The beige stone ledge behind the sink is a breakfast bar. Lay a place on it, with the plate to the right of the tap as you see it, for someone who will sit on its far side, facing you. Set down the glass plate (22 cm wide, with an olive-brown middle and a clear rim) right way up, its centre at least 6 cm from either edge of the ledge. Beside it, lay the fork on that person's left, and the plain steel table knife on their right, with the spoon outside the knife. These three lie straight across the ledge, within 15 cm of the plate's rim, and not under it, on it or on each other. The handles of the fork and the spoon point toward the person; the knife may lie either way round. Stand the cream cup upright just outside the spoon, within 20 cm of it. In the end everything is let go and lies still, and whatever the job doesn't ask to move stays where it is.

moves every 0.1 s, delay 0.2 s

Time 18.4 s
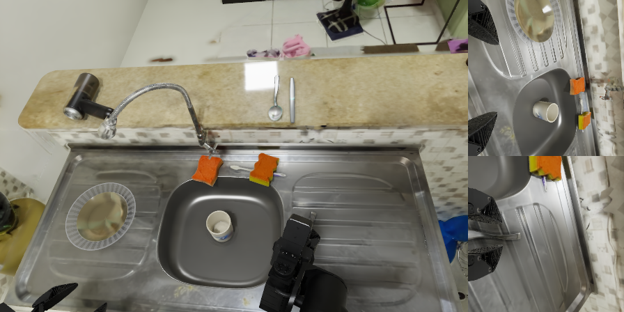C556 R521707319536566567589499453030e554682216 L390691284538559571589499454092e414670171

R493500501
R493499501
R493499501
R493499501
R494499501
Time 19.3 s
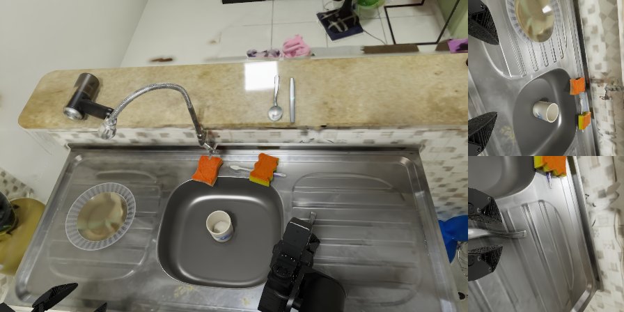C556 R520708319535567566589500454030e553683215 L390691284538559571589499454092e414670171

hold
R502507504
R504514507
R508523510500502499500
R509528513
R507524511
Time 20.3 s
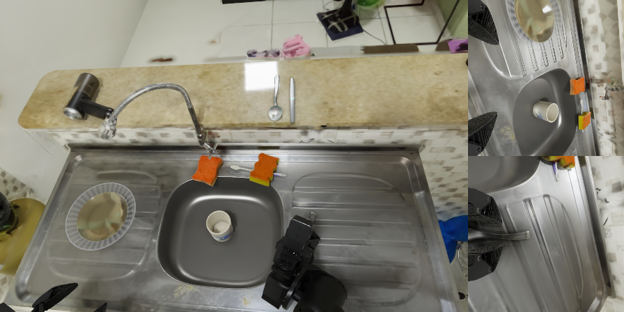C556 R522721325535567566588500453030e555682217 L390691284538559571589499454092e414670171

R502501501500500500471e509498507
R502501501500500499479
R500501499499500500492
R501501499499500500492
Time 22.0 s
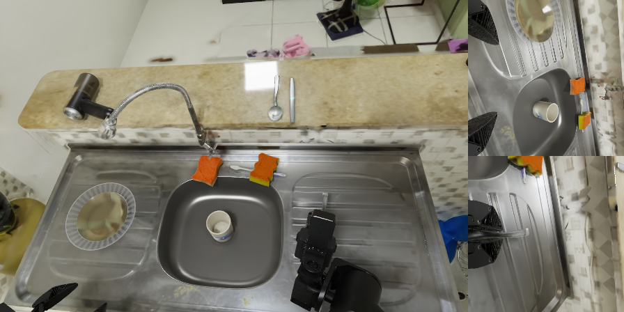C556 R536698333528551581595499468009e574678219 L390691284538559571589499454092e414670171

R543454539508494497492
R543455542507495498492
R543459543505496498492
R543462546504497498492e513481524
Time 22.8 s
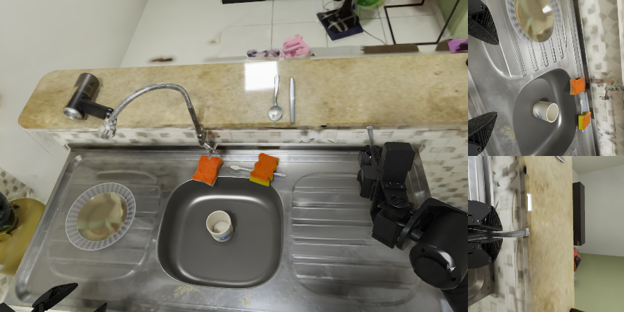C556 R567669365516540590599497484009e592662234 L390691284538559571589499454092e414670171

R540471553499500501492
R537476552497500501492e490464541
R534478552496499502492e485459543
R525484543497500503492
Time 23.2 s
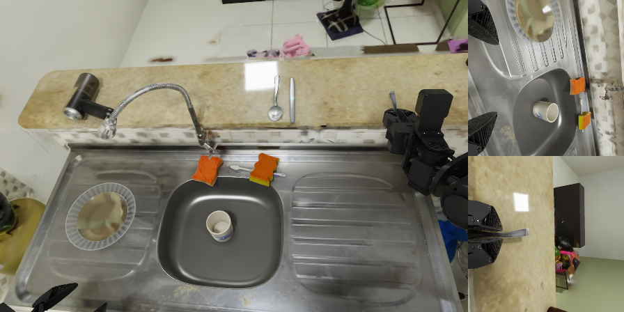C556 R584661385514543589599498486009e593648248 L390691284538559571589499454092e414670171

R522488534497501502492
R509506520
R504516510
R499524504
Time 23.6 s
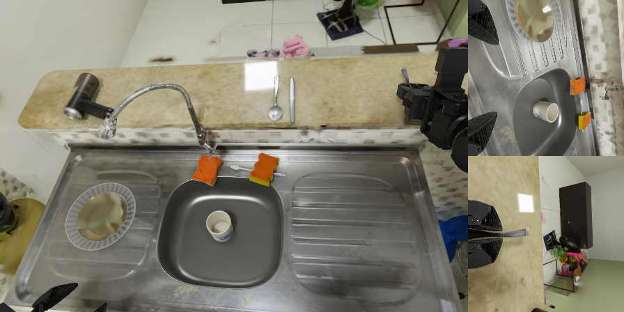C556 R593658398512547587599501486009e588638259 L390691284538559571589499454092e414670171

R498523504
R499511503
R499509500
R499508499
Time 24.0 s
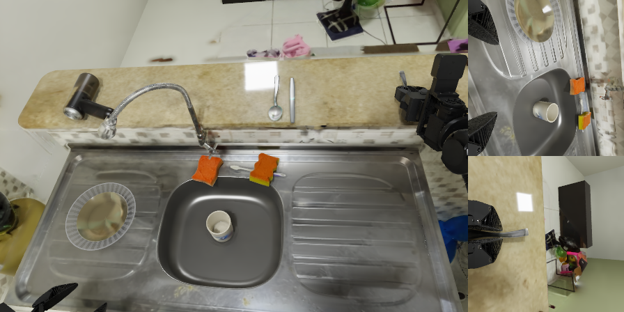C556 R593664400512547588599501486009e587638260 L390691284538559571589499454092e414670171

R499508498
R499507498
R499507498
R499506498
R499506499
R499506499
R499505499
R499504499
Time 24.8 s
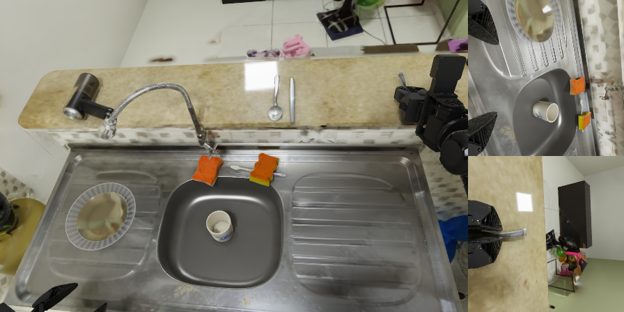C556 R593665400512547588599500486009e586638260 L390691284538559571589499454092e414670171

R499504499
R499504499
R500504499
R500503499
R500503499
R500502499
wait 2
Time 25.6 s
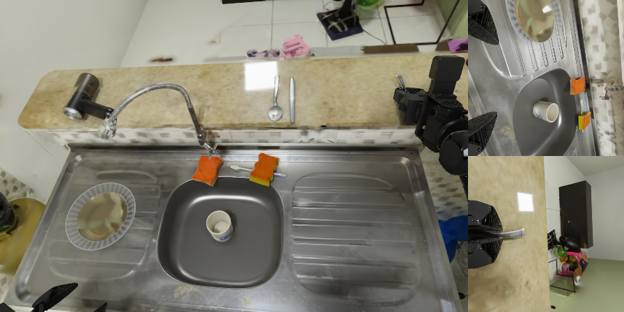C556 R593666400512547587599500486009e586638260 L390691284538559571589499454092e414670171

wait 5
R500499500500500500522 L497503503501502506500
R500499500500500500522 L494505507501504511500
R500489496500501500519 L491510512502508520485
R500478493501501500508 L488513516503511528485e478480487
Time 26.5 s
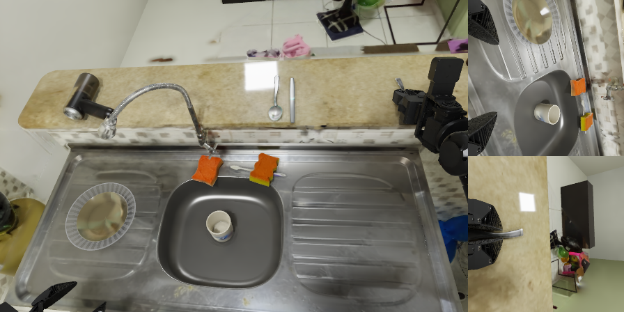C556 R592668399512549586599500486023e587639259 L389692285535561572587507452092e412668170

R498470485 L487517518503513533467e473475485
R498469478 L485520518503514536474
R498475463503499500500 L484521521503514537461
R498481451503499500500 L481522523504512537472
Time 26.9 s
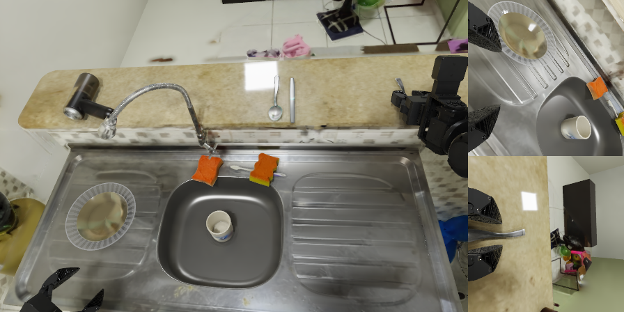C556 R592662392513550586599500485030e591641254 L382696294515567573565549442063e404662168

R499487441 L483522524504511534478
R499487438e511533460 L485523523503509531490e479491509
R501485437e506531462 L491518518502507522495e484495509
R501483437 L497515512501505514500
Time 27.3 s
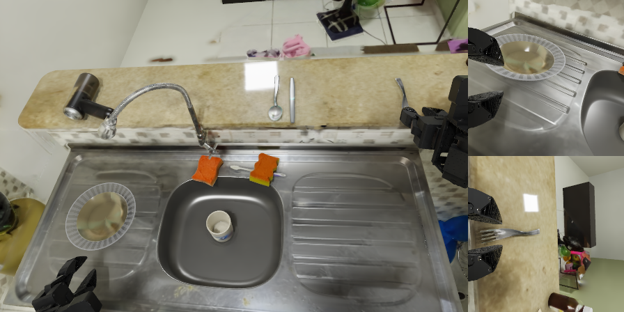C556 R590658369512549586599499487030e597650241 L372703305491562578522578441034e397658169

R502481443 L498508506500502506500
R504482448 L501503503
R503486462
R503489474e517495477
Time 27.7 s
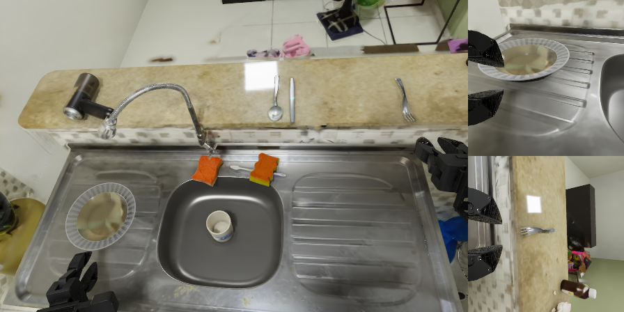C556 R589653345512549586599500487030e600658228 L372707308487560579510580441032e394657171

R502492488e516492485
R503496496
R500496500
R500495501
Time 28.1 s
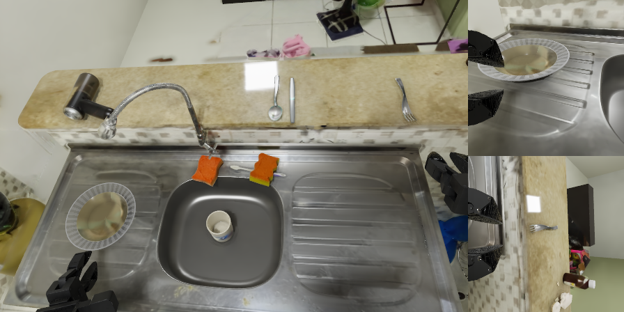C556 R589652338512549587599500486030e603659222 L372707308487560579510580441032e394658171

R500495501
R500494501
R500495501
R501496501
hold
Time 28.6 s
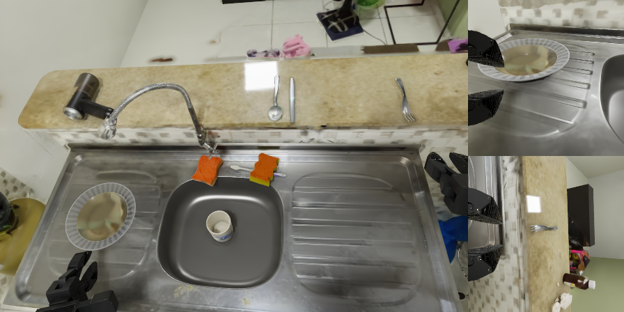C556 R589651338512548587599500486030e603659222 L372707308487560579510580441032e394658171

hold
hold
hold
L498508509
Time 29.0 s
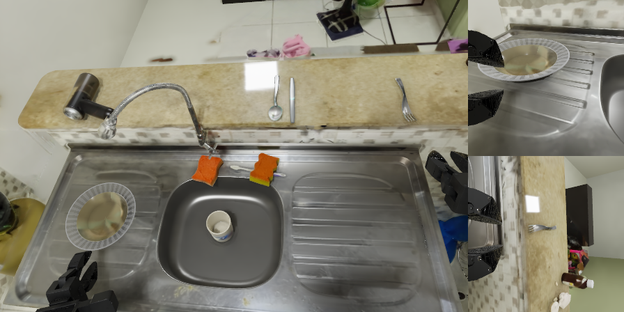C556 R589651338512548587599500486030e603659222 L372707308487560579510580441032e393658173

L496515518
L495520527501500501492
L495523531501500501492
L497520527500500500489
L497515521500500500493
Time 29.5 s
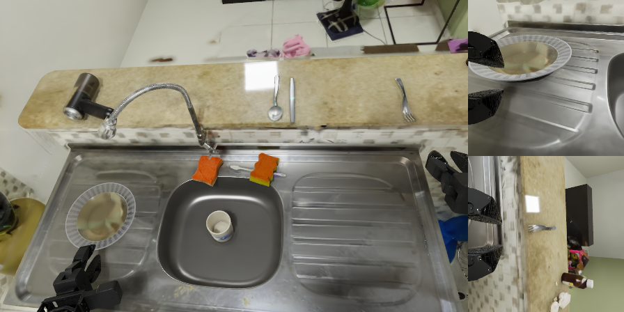C556 R589650338512548587599500486030e603659222 L370714317486560579510580441027e392661180

L498508513
L499505507
L500501503500501500479
L500500501500501500479
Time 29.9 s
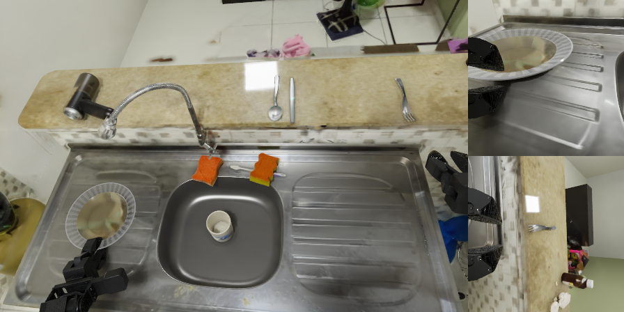C556 R589650338512548587599500486030e603659222 L369719323486560579510580441020e390664187

L500499501500500500487
hold
hold
L500502499
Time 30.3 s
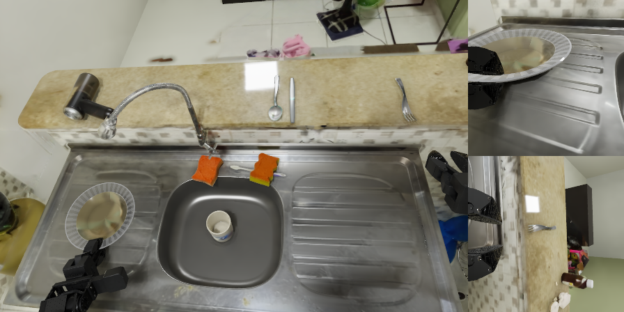C556 R589650338512548587599500486030e603659222 L369718324487560579510580441004e390664187

L500502499
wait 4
L500494499
L500487499
L502480499501502500496
L504473502502504500496
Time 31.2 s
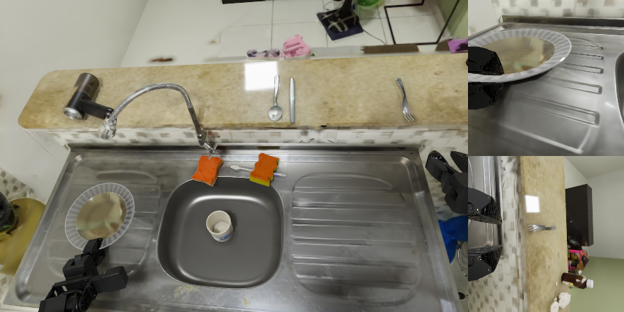C556 R589650338512548587599500486030e603659222 L369718322487562578511579439004e390663187

L513467503504509501496
L521465504505513501496
L532464502504516500496
L538460502504518500496
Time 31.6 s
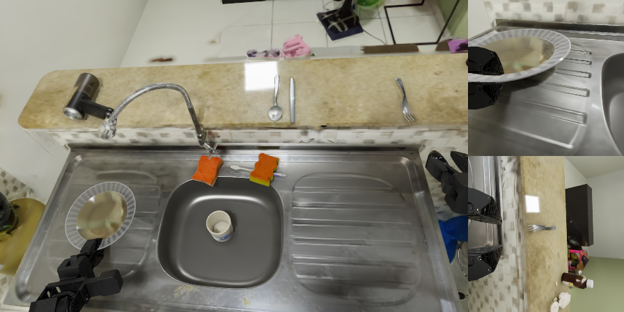C556 R589650338512548587599500486030e603659222 L375711321497561579506579439004e387660184

L545458504505518500496
L546460505505517500496
L550461506504517500496
L551462507504516500496
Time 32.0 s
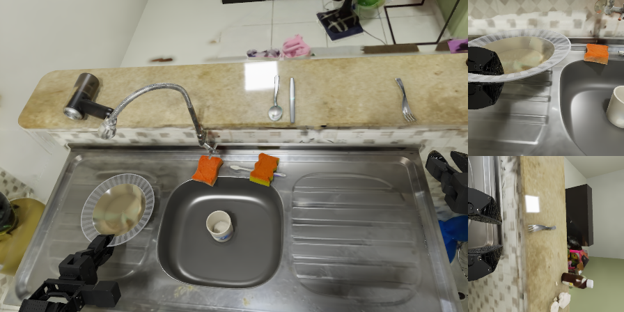C556 R589650338512548587599500486030e603659222 L392699320517559579494581442004e383655183

L552463509505515500496
L553464511505515499496
L555464513505514499496
L555465513504513500496
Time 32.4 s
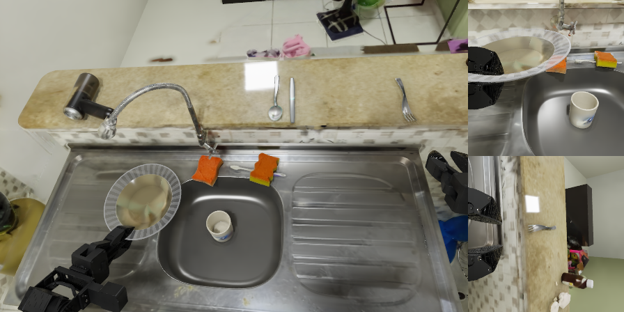C556 R589650338512548587599500486030e603659222 L412688321534556575483582446004e379652188

L556467514504513500496
L557468515505513500496
L556470516504511500496
L556470517504511500496
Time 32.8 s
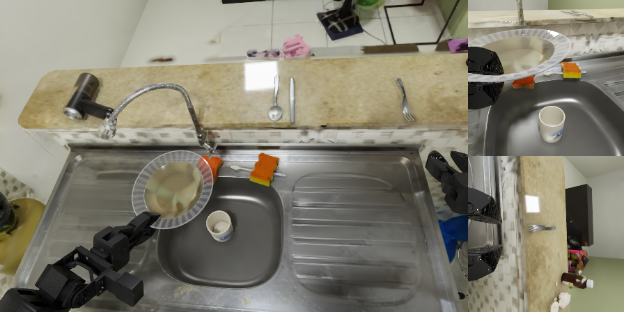C556 R589650338512548587599500486030e603659222 L432678326546555570475584451004e375651199

L557471518504510500496
L556472519504510500496
L557474519504509500496
L554475522504508500496
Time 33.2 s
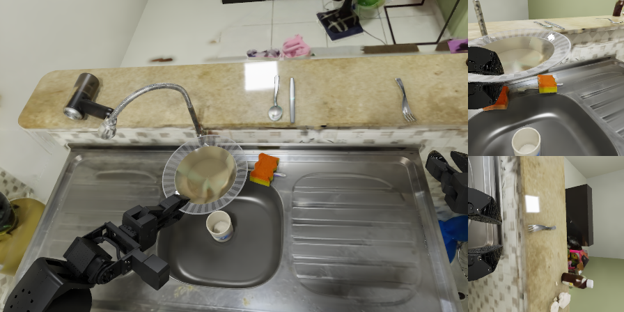C556 R589650338512548587599500486030e603659222 L454671332555553564470584456004e374649217

L554476523503507500496
L555476525503506500496
L555476527504505499496
L554477527503505499496
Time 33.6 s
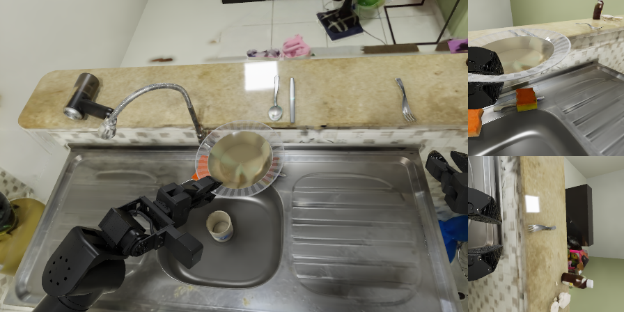C556 R589650338512548587599500486030e603659222 L474666340559554560464584459004e382653237

L553479529503504500496
L552480530503503500496
L552482530502502500496
L551483531
